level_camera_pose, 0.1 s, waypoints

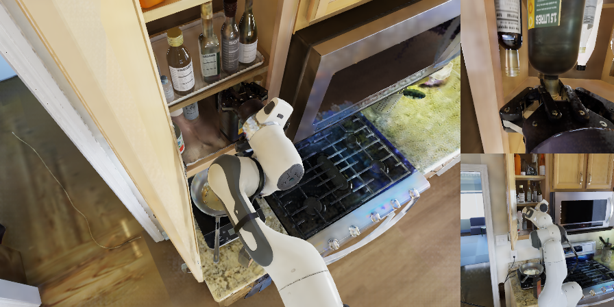R 15 652 604, -36 13 93, -93 0 -36, 30. Camera 1419, 1 87 50, 100 -1 0
R504663401464513593407500464030

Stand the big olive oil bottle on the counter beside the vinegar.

R509663390465513593407500464000
